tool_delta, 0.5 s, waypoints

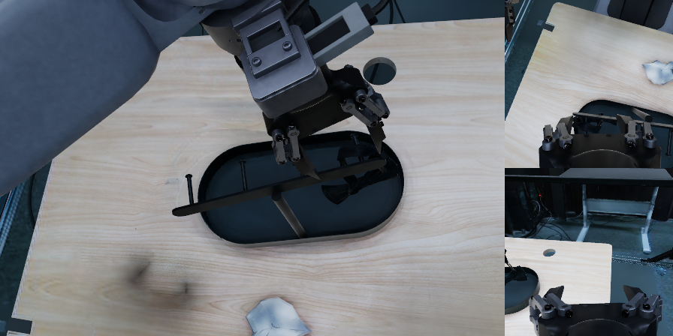R 215 504 109, -4 57 82, 100 1 4, 90. L -21 488 197, 20 97 -16, -95 14 -29, 65. Camera 706, -22 90 37, 97 24 0

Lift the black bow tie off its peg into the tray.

L475488504498499503499
